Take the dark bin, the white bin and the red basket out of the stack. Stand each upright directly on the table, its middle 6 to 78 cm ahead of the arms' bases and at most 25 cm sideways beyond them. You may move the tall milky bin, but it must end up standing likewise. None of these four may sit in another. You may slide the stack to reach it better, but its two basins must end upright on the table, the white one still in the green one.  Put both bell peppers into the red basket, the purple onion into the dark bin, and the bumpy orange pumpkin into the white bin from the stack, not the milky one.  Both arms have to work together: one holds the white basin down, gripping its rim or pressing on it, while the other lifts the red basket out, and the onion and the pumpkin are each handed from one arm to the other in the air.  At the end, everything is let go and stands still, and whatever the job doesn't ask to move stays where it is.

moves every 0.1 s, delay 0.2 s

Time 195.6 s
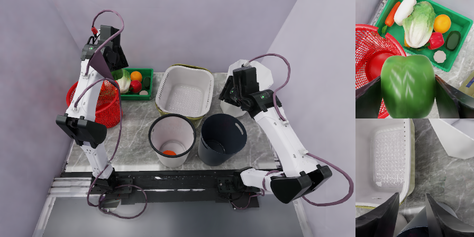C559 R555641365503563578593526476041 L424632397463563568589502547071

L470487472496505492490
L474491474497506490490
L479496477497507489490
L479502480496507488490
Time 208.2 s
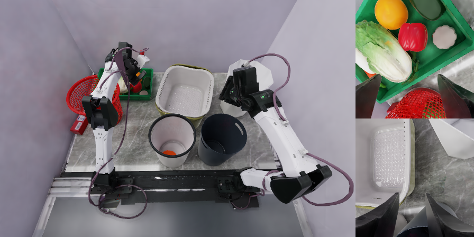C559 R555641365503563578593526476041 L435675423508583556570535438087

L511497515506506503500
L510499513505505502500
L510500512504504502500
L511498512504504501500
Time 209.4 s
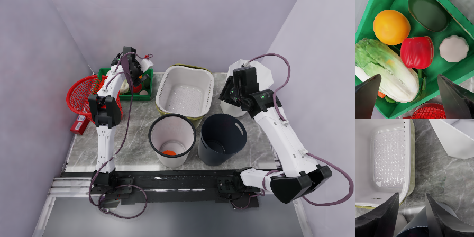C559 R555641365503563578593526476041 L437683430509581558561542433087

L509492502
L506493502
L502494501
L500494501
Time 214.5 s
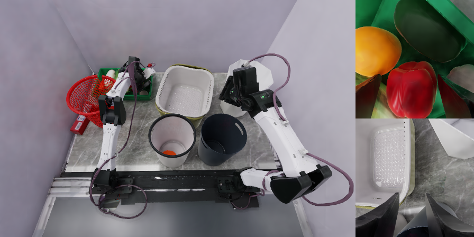C559 R555641365503563578593526476041 L437705440511582557559541430087

L501495499
L500495499
L500495499
L501496499
L501496499
L500496499
L499496499
L499496499
L500496499
L500496500
L500495500
L500495500
L500495501
L500495501
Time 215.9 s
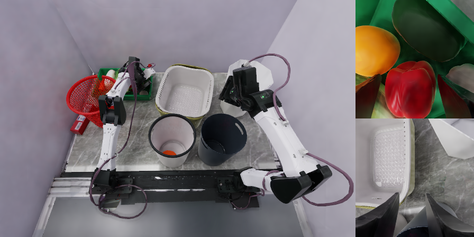C559 R555641365503563578593526476041 L437705439511582556559540430087

L499495501501500500460
L500495501501500500460
L500496501501500500460
L500496501501500500460
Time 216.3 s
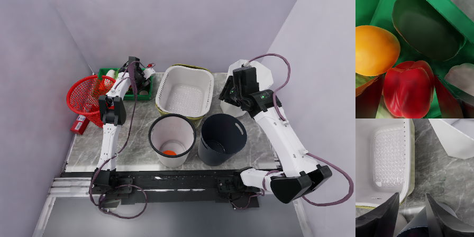C559 R555641365503563578593526476041 L437705439511582556559540430069

L500497501501500500460
L500498501501500500460
L503495500
L505492500501500500490
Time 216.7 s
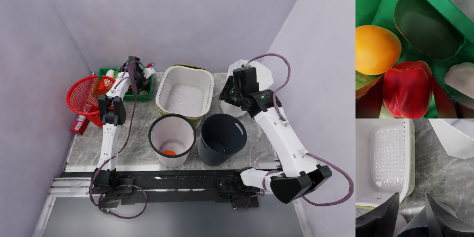C559 R555641365503563578593526476041 L437704439511582557559541430068

L511480498503500499490
L517469497504500499490
L522452495507500499490
L525441495509500499490
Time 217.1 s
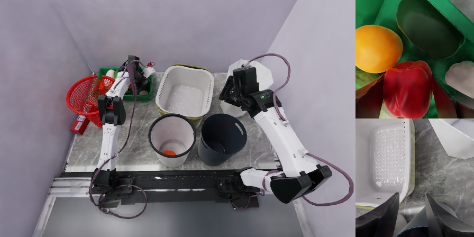C559 R555641365503563578593526476041 L438701439511581557559541430068

L523436491509498498490
L518437487508496498490
L517444477504492496490
L519450468501489494490
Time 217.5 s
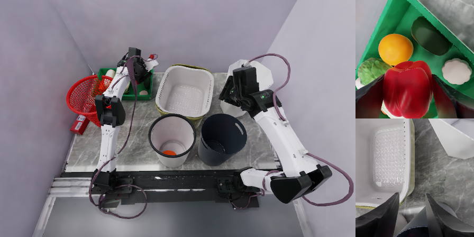C559 R555641365503563578593526476041 L444682438513575565559547434068

L521453458498485492490
L521456451496483491490
L513460446495481490490
L504463444494479489490
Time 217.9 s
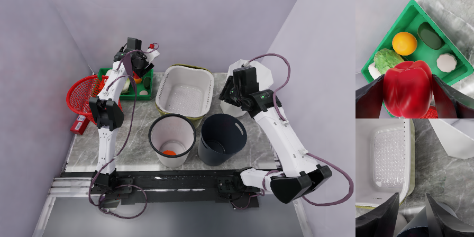C559 R555641365503563578593526476041 L449662429511570570566547442068

L488467444494478489490
L476469446495478489490
L470480454494481491490
L467488463495483493490
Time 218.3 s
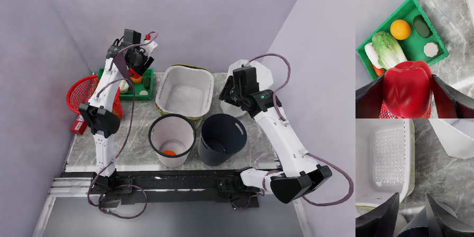C559 R555641365503563578593526476041 L450642410507570571581538455068

L464495472495485494490
L472508483494488496490
L472508487494489496490
L471506488495490496490
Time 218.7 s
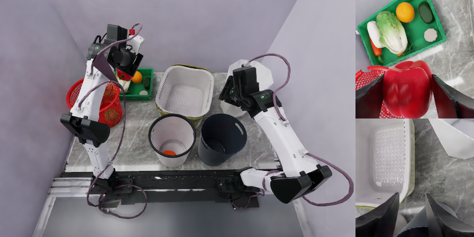C559 R555641365503563578593526476041 L440633398502570572589532466068

L465504485495490495490
L470504488496492495490
L470503488497493495490
L471505490497494494490
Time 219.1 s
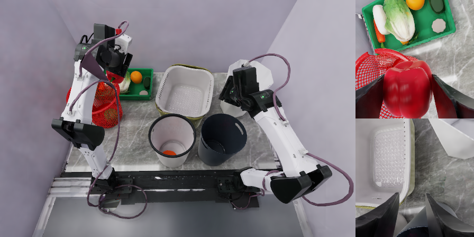C559 R555641365503563578593526476041 L428631393496571570593529476068

L466508490496493493490
L472509494496494494490
L470510496497494494490
L470512497497495494490
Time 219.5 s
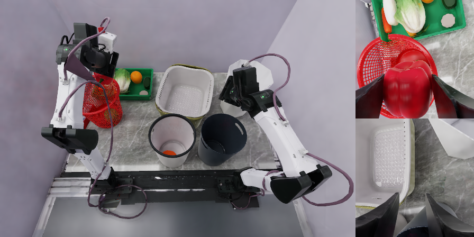C559 R555641365503563578593526476041 L417628388493570571595525484068

L465512496497494493490
L470511499497495494490
L470513503497494493490
L471516506498494492490
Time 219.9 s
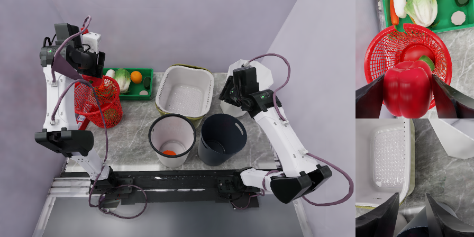C559 R555641365503563578593526476041 L407628385491571570597521491068

L469517509498493492490
L472517510498493493490
L478521516498493492490
L485524521499494492490
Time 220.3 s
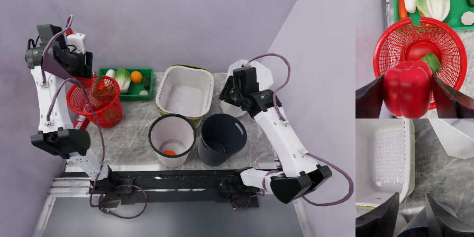C559 R555641365503563578593526476041 L396628382487571569599517501068

L486526524499494492490
L486527526499494492490
L486527526498494493490
L487527526498495493490
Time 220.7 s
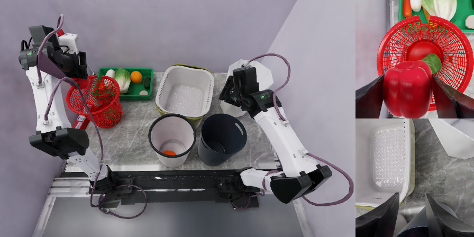C559 R555641365503563578593526476041 L392629383486571569599513506068

L490525524498497494490
L490522524500497495490
L491521524500496495490
L492522525500496495490
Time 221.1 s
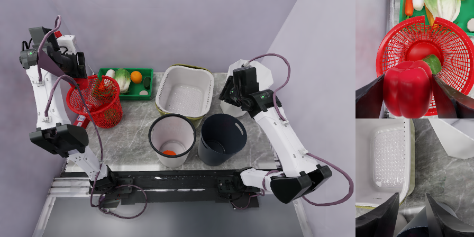C559 R555641365503563578593526476041 L390632384486573567599510510068

L493523523499497495490
L493523522499497496490
L493523521498498496490
L493523520498499497490
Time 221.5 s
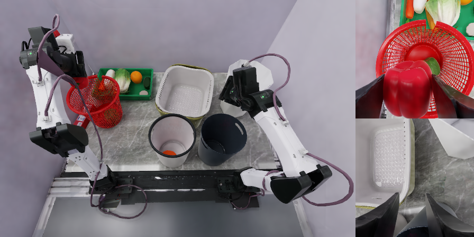C559 R555641365503563578593526476041 L390632386486571569599508513068

L493521519498499497490
L493521519498499497490
L494520517498499497490
L497515512
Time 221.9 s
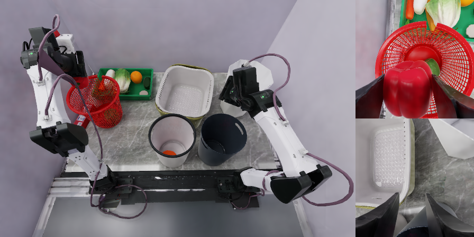C559 R555641365503563578593526476041 L389634387486572568599507514068

L500506506
L501499501
L501496499
L501497498
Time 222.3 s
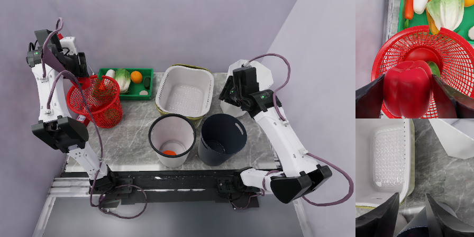C559 R555641365503563578593526476041 L388638391487573567599505514068

L501498498
L501498498
L501498498
L501498498
L501498498
L500498498
L500498498
L501498498
L501498498
L501498498
L500498498
L500498498
L500498498
L501505499499502501490
L501513499499503502490
L501527499498505502490
L501538502499506503490
L499534508501507504490
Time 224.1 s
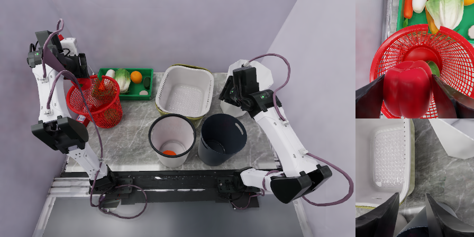C559 R555641365503563578593526476041 L389641390488575565599505514068

L498534512504506504490
L496532514506505504490
L497536513506504504490
L497523512506503504490
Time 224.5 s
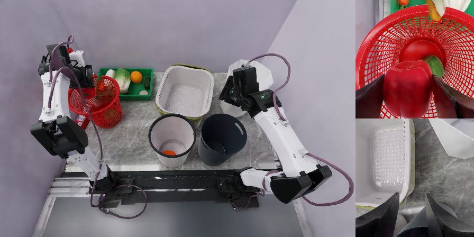C559 R555641365503563578593526476041 L389657388490578561599506509068

L496523514507503504490
L496526513507502503490
L497536511506502503490
L497527510505502502490
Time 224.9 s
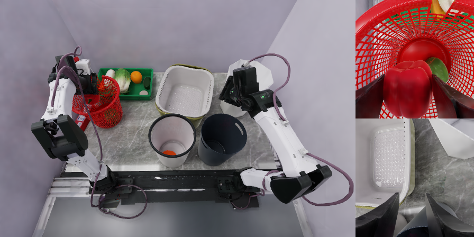C559 R555641365503563578593526476041 L389666388490578562599507508068

L496527511506502503490
L496527513507502503490
L496536511505502502490
L497527509504501502490
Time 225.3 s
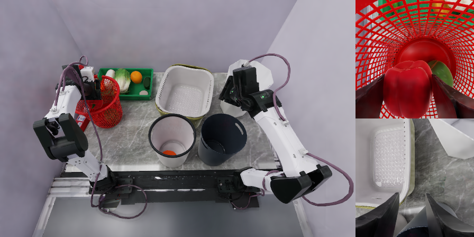C559 R555641365503563578593526476041 L389678389490577563599507508068

L496523511505501502490
L496524511504501502490
L497529508
L497529506
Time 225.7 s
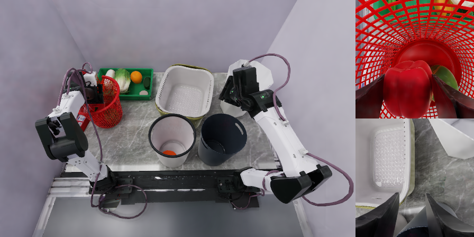C559 R555641365503563578593526476041 L389684389489575565599508508068

L497528506
L497525505
L498523505
L498522504
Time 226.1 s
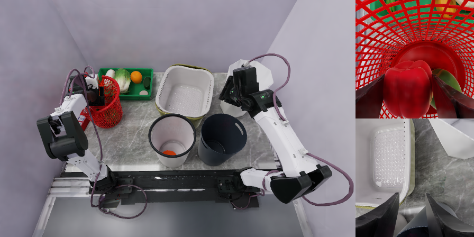C559 R555641365503563578593526476041 L389688390489574566599508508068

L498524503
L498526503
L498525502
L499523502
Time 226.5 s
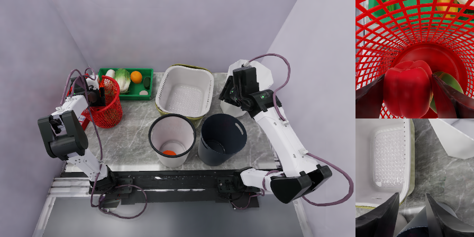C559 R555641365503563578593526476041 L389690390489573567599508508068

L499520500
L499520499497501500490
L499519499497501500490
L500519499497501500490
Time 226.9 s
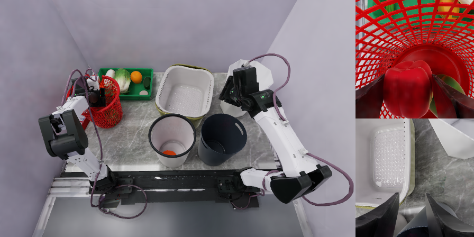C559 R555641365503563578593526476041 L389691391488572568599509508068

L500517499497501499490
L500513498497501499490
L500505499
hold
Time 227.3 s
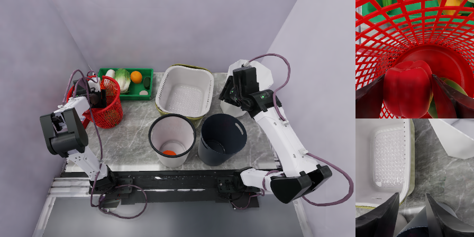C559 R555641365503563578593526476041 L389695391489574566599509507068

L500497500
L500497500
L500497500
L500497500
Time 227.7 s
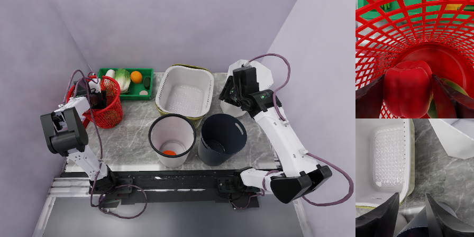C559 R555641365503563578593526476041 L389696391489575566599508506068

L500497500
L500497500
L500497500
L500497500
L500497500
L500498500
L500498500
L500498500
L500498500
L500498500
L500498500
L500498500
L500498500500500500514
L500498500500500500513
L500498500501500500513
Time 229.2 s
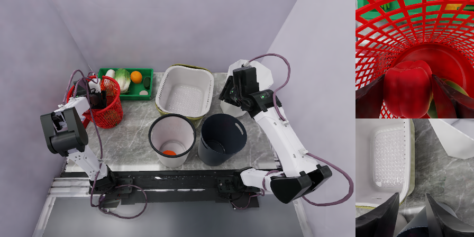C559 R555641365503563578593526476041 L389696391490575566599508506068

L500497501
L500497501
L500498501
hold
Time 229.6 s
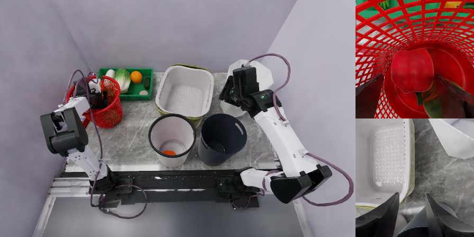C559 R555641365503563578593526476041 L389696390490575565599508506079

L500491501
L500484501
L500462501
L499443501
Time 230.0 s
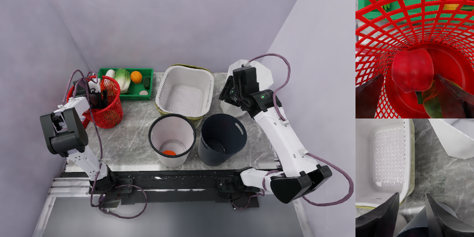C559 R555641365503563578593526476041 L389695390490575566599508506079

L499425503
L500420499
L503424494497500499500
L504432490494500498500
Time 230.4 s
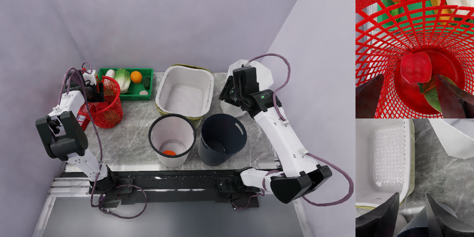C559 R555641365503563578593526476041 L388674393488571570599510507079

L508441485494500498500
L511448483494500497500
L520463475499501497500
L528467469504501498500
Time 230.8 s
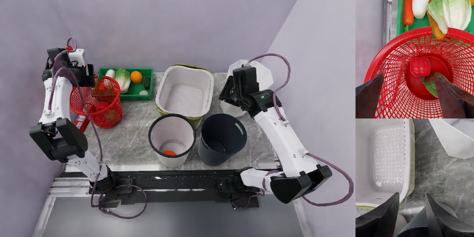C559 R555641365503563578593526476041 L388647392487567573599511507079

L539469463512502498500
L547463460519503499500
L543464468522503500500
L535465480522502500500
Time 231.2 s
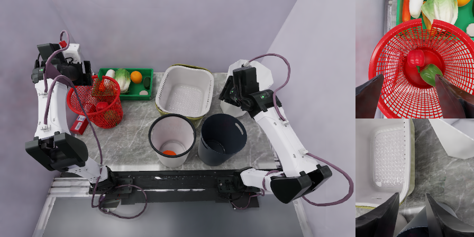C559 R555641365503563578593526476041 L396637379489562578599510506080

L520479497516500499500
L510494508509499499500
L502505514503498498500
L500509514
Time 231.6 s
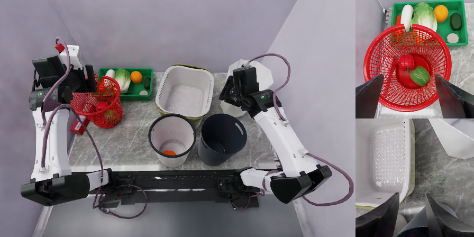C559 R555641365503563578593526476041 L406625370492544589599510505080

L500507513
L500508512
L500508512
L500508512
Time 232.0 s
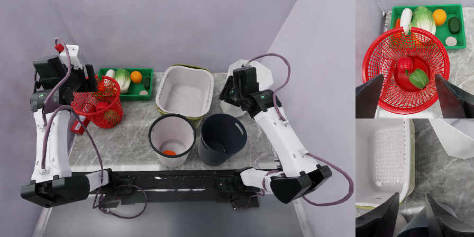C559 R555641365503563578593526476041 L406625371492543590599509505080

L500508511
L499508508
L498505504
hold
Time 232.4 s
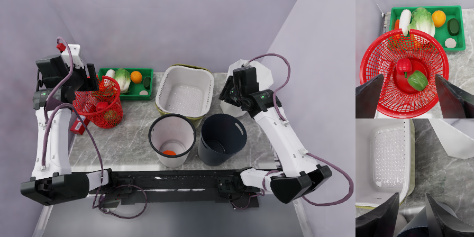C559 R555641365503563578593526476041 L406627374492544589600508506080

L500498499
hold
hold
hold
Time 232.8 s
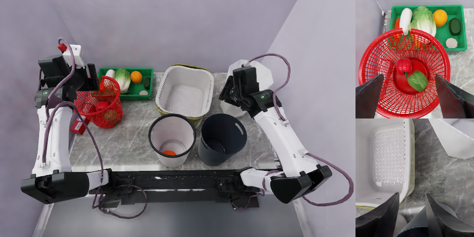C559 R555641365503563578593526476041 L406628374491544589599508506080

hold
hold
hold
hold
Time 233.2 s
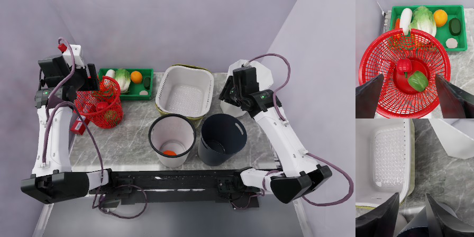C559 R555641365503563578593526476041 L406628374491544589599508506080

hold
hold
hold
hold
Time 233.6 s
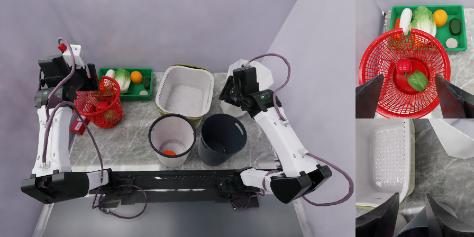C559 R555641365503563578593526476041 L406628374491544589599508506080

hold
hold
hold
hold
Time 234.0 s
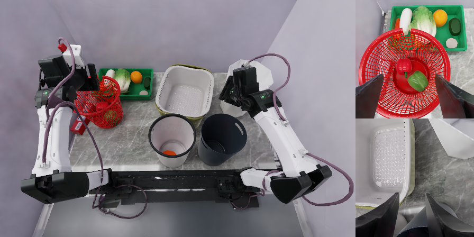C559 R555641365503563578593526476041 L406628374491544589599508506080

done
